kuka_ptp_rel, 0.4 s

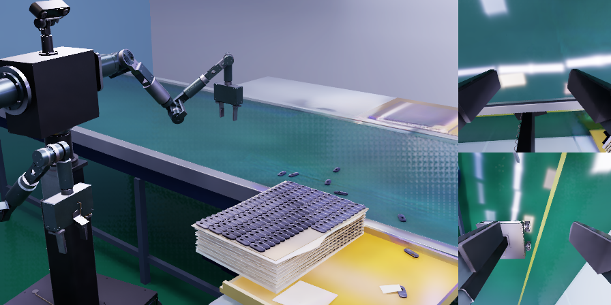R joints -70 73 101 -112 17 133 -4, 481 -424 140, 2 0 -100, -1 -100 0, 80. L joints -113 -57 60 -94 -19 130 -43, 387 780 194, 1 0 -100, 95 -31 1, 80. Torso joints 112. Base. Camera 1495 -1462 919, -41 84 -34, 90 44 0

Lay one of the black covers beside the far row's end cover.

SET_base({forward 19.2, left 2.3, turn_left -1.45})
